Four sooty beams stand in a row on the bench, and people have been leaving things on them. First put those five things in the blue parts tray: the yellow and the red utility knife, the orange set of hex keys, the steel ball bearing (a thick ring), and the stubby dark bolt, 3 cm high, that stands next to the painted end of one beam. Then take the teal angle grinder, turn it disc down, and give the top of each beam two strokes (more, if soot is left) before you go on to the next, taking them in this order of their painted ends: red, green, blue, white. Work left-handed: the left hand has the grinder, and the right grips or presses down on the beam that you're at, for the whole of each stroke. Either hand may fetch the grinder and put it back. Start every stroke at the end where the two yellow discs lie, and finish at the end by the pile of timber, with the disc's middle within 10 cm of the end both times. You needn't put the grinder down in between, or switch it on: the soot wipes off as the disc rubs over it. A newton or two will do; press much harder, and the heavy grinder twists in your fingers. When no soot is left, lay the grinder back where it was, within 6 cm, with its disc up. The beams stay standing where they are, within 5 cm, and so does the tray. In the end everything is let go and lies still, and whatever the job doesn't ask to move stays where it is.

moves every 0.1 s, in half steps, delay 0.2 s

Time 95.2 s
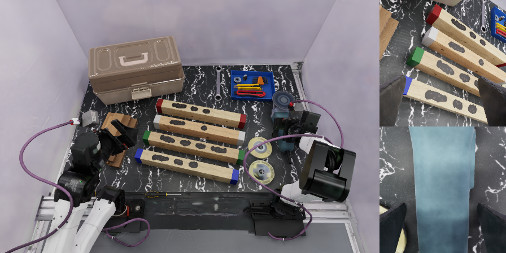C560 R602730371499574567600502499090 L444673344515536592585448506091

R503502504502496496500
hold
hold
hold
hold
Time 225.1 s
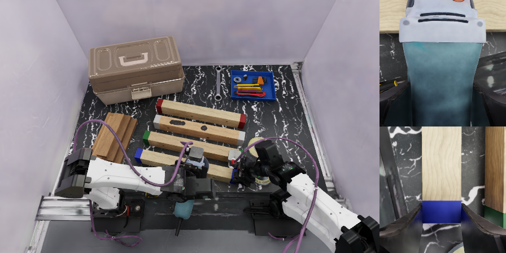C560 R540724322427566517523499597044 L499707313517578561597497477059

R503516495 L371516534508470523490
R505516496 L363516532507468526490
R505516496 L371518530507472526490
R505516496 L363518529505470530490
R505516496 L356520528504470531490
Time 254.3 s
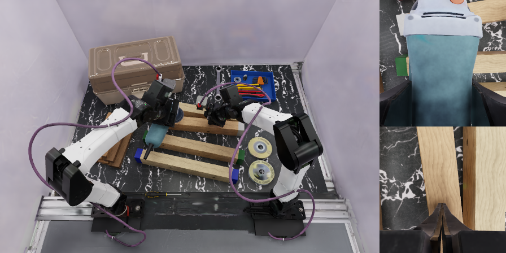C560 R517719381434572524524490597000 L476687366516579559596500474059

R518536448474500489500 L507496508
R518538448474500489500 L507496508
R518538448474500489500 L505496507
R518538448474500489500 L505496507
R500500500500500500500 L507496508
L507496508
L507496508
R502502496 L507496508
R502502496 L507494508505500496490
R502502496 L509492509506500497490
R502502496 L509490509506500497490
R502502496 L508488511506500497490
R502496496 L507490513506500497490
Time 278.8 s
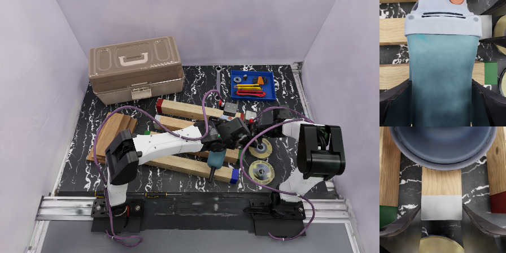C560 R552725365416550520523500597044 L530699353520571568596498473059

R500506500
R502506501
R502506501 L506518497496498507490
R500506500 L513532493495498513490
R502506501 L531526489496498512490
R502506501 L544516485497500505490
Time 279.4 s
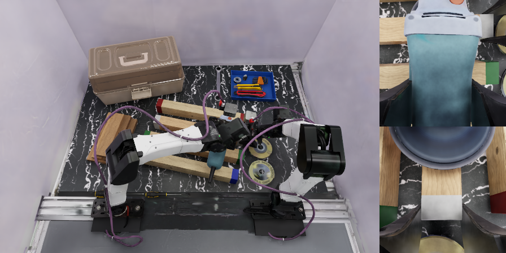C560 R552725365416550520523500597044 L530699353518571568597500474059

R502506501 L528510485
R500506500 L508506489499500497490
R502506501 L486512493499502497490
R502506501 L474520498497502496490
R500506500 L467526498496502498490
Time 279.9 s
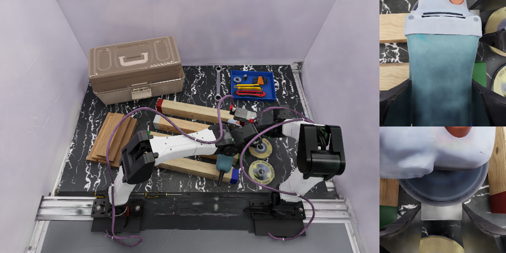C560 R552725365416550520523500597044 L538703350518572567596501473059

R502506501 L460522495493504501490
R502506501 L454520494491506504490
R502506501 L449524494487506507490
R500506500 L443524497486508509490
R502506501 L437522499485510508490
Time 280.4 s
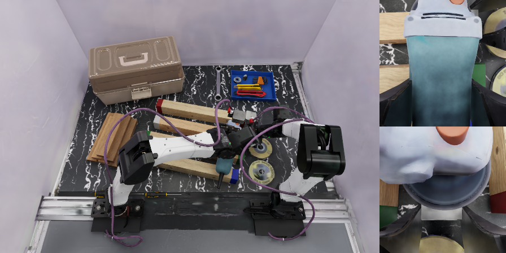C560 R552725365416550520523500597044 L538706350521570568596498473059

R500506500 L429520501485510508490
R502506501 L425520501485510508490
R502506501 L405522504486510506490
R502506501 L391522506486512504490
R500506500 L385522503486514504490
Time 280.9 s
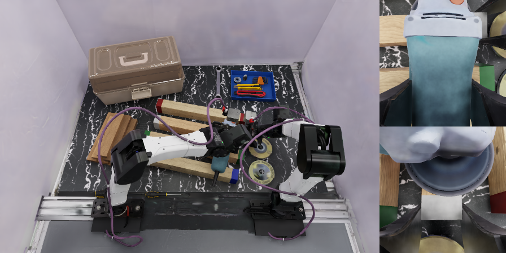C560 R552725365416550520523500597044 L533706353522569568596496473059

R500506500 L382524506484514505490
R502506501 L389526505484514501490
R502506501 L404528502485518499490
R500506500 L406528498486522497490
R501506498 L409528497486524497490
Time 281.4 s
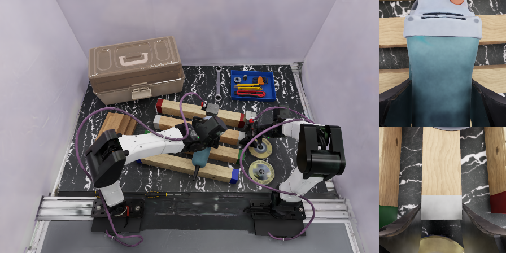C560 R552725365416550520523500597044 L516706358521570568596496474059

R502506501 L419528496485524494490
R502506501 L418526497488526493490
R502506501 L422526497489526490490
R503506499 L432524496490530488490
R503506499 L434522497491530486490
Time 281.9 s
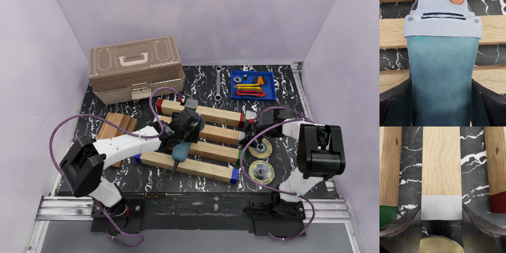C560 R552725365416550520523500597044 L495706363522570568596496473059

R500506500 L438518501492530485490
R501506498 L450516501494532481490
R503506499 L466518496493528483490
R502506501 L483520489493526483490
R501506498 L524488485496522482490
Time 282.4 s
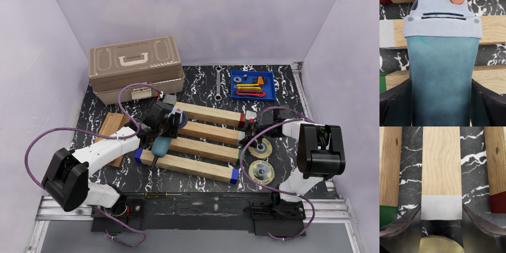C560 R552725365416550520523500597044 L478706368523571567596496472059

R500506500 L553454485499520481490
R502506501 L584444478495516484490
R502506501 L606434474493510487490
R503506499 L608440484496510482490
R502506501 L614448485499508481490
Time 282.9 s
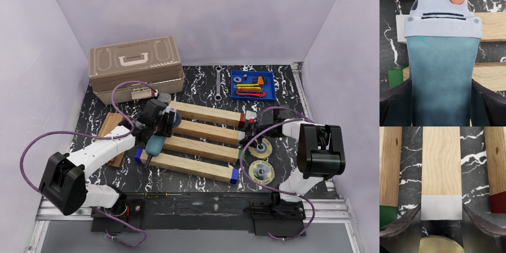C560 R552725365416550520523500597044 L473703367518573566597500474059

R500506500 L597460483499504484490
R500506500 L579468478497498492490
R503506499 L558480485497498494490
R502506501 L569472480497498492490
R502506501 L583460476501500494490
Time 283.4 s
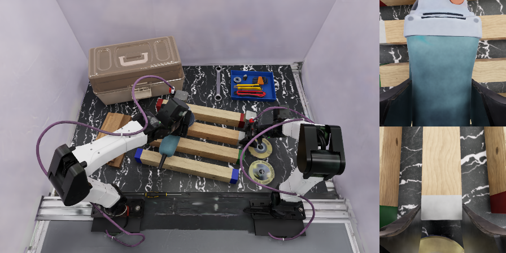C560 R552725365416550520523500597044 L488694363518572567596501473059

R501506498 L570464483501500494490
R503506499 L557472491501502489490
R502506501 L532488499499500486490
R502506501 L511502506497498492490
R502506501 L505504507497498494490
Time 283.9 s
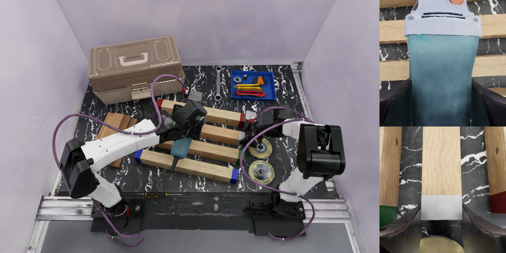C560 R552725365416550520523500597044 L498689358518571568596502472059

R501506498 L508504506497500494490
R501506498 L511502506497502494490
R502506501 L513502505498502495490
R502506501 L515502501498504495490
R503506499 L517500498499506493490
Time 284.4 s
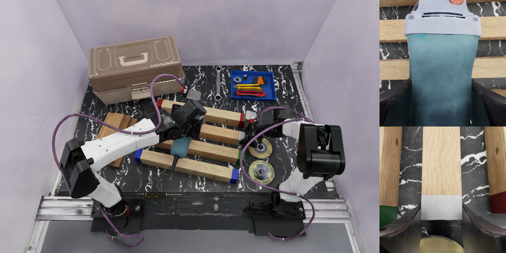C560 R552725365416550520523500597044 L497689359516572568597502475059

R501506498 L517496498499506493490
R501506498 L516494499499504493490
R501506498 L513494500501504494490
R502506501 L511494501501502494490
R502506501 L510492503
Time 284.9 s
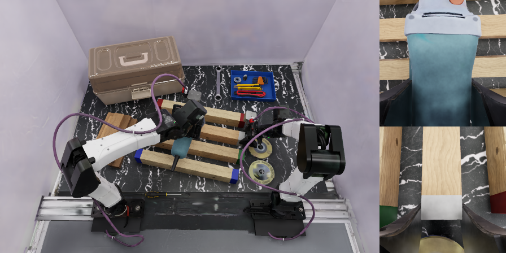C560 R552725365416550520523500597044 L498690359517573567597501474059

R502506501 L509492505
R502506501 L507492504
R500506500 L506492505
R503506499499500497535 L506492505
R503506499499500497535 L506492505
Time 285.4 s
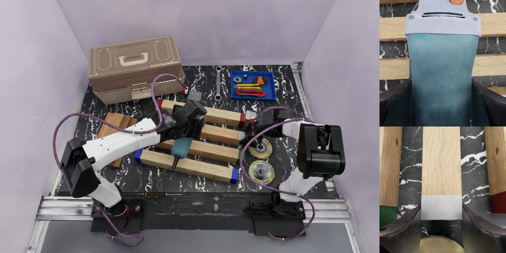C560 R552725365416550520523500597044 L498690358518573566596501473059

R500506500499500497533 L506492505
R499496502 L507492504
R496490503 L506492505
R496490503 L506492505
R496490503 L507492504
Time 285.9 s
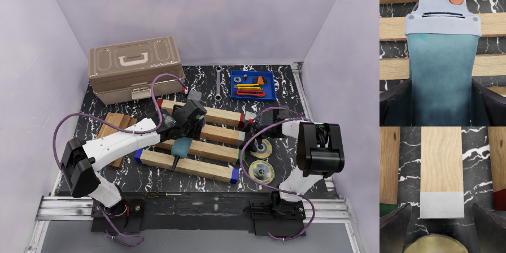C560 R553727365417552519524502597078 L498690358518573566596501473059

R499478502 L507490504
R502466501 L506486505
R506442501501500503500 L506478505
R510422503498504504500 L508472506
R509412509490510506514 L509466509499496493490
R507412508480516508514 L510464512494492490490
R503430508467524512510 L508472515487488486490
R497446510457532513500 L509486518482484484490
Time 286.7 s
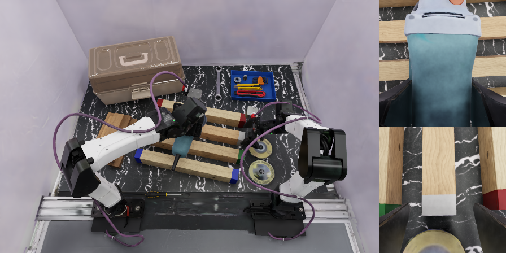C560 R553718366417552521525501597086 L499686359519572566596498474059

R494456511451536515500 L509502521474480482490
R493458514450538514500 L513512518467480481490
R495456522450540514500 L517516516465478477490
R493458526451540512500 L522512514464478474490
R490464524448540513500 L525506509464478470490
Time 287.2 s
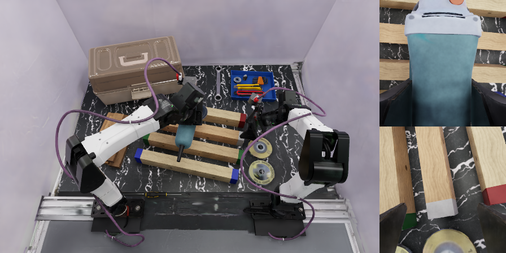C560 R553710369417551523538521590091 L500681364520574564598488484059

R488468523448540513500 L528500508462480469490
R490472524446540512500 L528500508463480467490
R491474527446540512500 L529500506461480466490
R492474528446540512500 L529502504460480465490
R491474527446540512500 L530504500457480466490
